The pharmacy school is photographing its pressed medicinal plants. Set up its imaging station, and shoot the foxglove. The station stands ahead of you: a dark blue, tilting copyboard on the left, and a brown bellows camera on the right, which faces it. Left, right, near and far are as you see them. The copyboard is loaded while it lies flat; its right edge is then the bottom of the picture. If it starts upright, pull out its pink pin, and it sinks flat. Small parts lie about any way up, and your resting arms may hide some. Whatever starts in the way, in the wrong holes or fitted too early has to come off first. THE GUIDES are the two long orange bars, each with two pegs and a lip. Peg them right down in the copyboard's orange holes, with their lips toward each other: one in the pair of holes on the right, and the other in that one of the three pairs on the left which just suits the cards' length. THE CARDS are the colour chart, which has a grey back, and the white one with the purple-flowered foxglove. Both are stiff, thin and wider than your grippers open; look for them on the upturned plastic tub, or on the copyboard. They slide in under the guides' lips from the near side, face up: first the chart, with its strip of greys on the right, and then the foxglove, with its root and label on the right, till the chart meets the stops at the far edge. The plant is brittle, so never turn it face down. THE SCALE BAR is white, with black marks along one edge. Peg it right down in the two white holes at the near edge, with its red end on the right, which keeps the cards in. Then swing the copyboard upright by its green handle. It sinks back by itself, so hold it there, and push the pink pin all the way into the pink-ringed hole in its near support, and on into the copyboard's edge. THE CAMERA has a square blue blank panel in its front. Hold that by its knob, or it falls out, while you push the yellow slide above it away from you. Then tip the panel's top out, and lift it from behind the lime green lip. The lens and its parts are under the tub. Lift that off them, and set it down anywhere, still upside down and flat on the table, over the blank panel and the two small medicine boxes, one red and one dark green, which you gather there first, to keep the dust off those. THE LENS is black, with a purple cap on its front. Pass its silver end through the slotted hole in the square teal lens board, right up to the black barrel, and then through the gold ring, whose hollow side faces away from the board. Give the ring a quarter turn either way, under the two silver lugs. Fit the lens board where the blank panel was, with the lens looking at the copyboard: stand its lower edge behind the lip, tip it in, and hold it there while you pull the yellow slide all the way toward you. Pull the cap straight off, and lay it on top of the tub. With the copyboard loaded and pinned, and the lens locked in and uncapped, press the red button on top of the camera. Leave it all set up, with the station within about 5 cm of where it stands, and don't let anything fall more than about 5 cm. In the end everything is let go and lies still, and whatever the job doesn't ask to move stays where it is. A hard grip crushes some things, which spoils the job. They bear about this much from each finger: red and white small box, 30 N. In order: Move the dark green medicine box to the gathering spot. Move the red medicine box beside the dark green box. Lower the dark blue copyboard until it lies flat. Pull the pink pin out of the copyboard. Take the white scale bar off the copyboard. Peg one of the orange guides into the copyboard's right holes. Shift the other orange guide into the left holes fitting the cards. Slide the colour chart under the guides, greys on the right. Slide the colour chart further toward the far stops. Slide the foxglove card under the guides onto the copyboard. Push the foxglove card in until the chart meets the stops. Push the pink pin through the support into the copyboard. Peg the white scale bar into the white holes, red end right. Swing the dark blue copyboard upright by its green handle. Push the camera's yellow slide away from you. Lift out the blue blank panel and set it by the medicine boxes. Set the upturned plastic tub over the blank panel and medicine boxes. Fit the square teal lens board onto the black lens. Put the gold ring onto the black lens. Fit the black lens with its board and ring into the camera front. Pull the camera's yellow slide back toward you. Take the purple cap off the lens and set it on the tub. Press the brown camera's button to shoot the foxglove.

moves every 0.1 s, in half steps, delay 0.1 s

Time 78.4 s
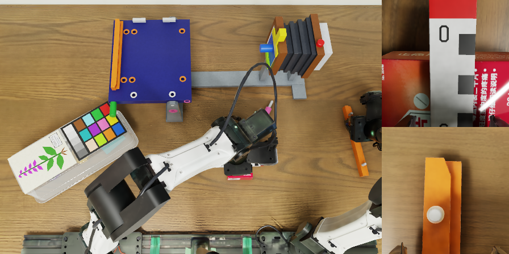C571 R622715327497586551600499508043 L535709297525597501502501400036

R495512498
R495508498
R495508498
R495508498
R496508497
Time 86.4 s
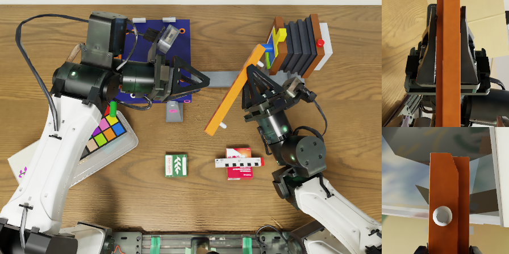C571 R530637328457467584473593524020 L508633317596528501528407477043

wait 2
L514504501497500495500
L528510501495502491500
L537518496485502490500
L538524495476500490500
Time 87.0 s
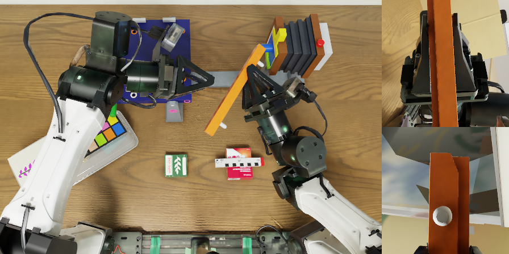C571 R530637328457466584473593524020 L512632318597524501524407471043

L537524496474498489500
L534522496471498493500
L523518497473498496500
L521516500477496499500
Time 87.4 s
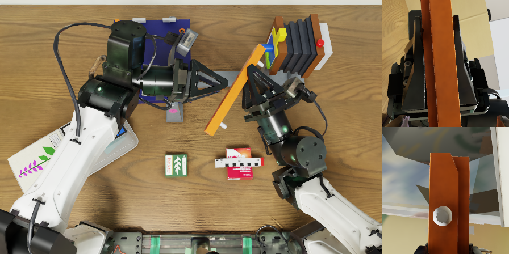C571 R530637328457466584473593524020 L518635317598517498516405475043

L518516504482496500500
L519518506485494501500
L513518511489494501500
L512520514488492504500
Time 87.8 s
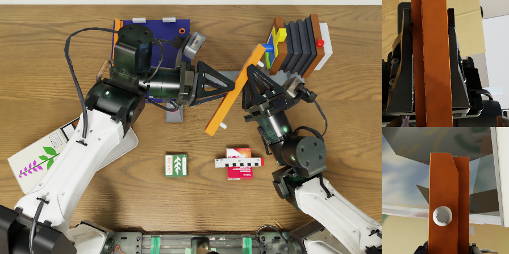C571 R530637328457466584473593524020 L521634316599515496514403479043

L513522516490492503500
L518522517493492504500
L516524517491492505500
L512524518491492505500
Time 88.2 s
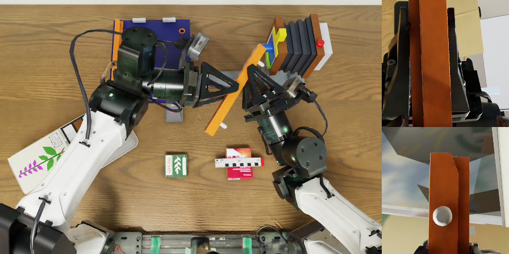C571 R530637328458466584473593524020 L523634315599514496513403479043

L509524520491492505500
L506524520493492504500
L506522520493492504500
L506524520493494504500
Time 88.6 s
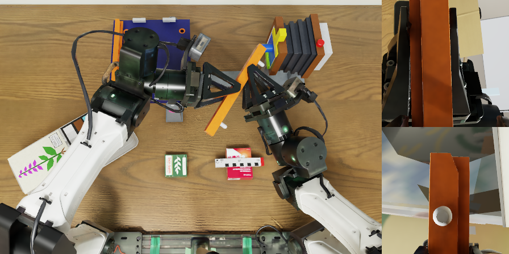C571 R530637328458466584473593524020 L524634315599514496513403480043

L503522519493494504500
L502516512495496503500
L499508507
hold
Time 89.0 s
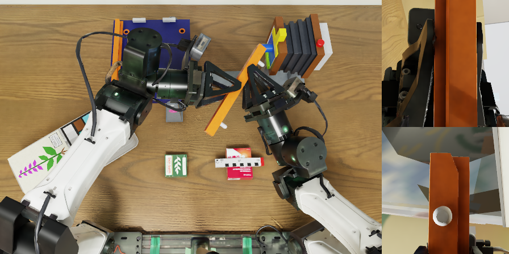C571 R530637328458466584473593524020 L524637317599516498515403484043

hold
hold
L498500501500500500466
L500500500500500500466
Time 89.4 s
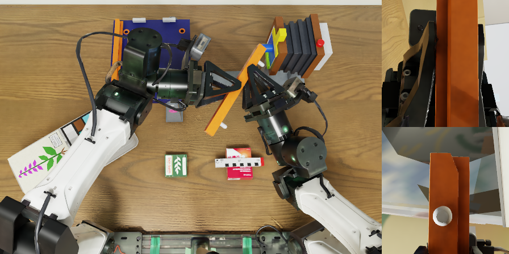C571 R530637328458466584473593524020 L524637317599516498516403484035

L500500500500500500483
L500500500500500500489
L500500500500500500489
L498500501500500500489
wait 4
R498500501500500500525
